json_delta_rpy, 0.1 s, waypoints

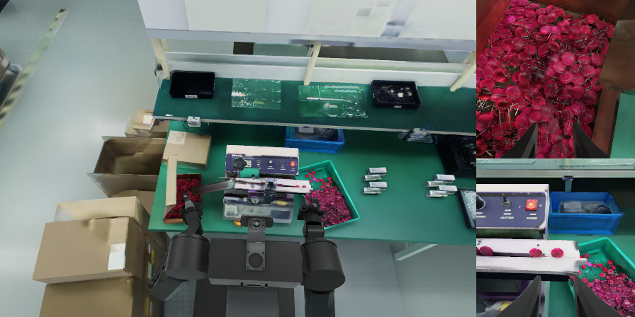R 334 -236 313, 96 3 -29, 2 -100 -1, 29. L 359 311 76, 62 26 -74, 40 -92 1, 30. Camera -180 45 1502, 51 2 -86, 6 -100 1

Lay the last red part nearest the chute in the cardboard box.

{"right": {"position": {"x": -0.5, "y": -0.4, "z": -0.5}, "rotation": {"roll": 0.0, "pitch": 0.2, "yaw": 0.1}}, "left": {"position": {"x": -41.0, "y": -35.4, "z": 69.6}, "rotation": {"roll": 0.8, "pitch": -0.7, "yaw": -1.0}}}
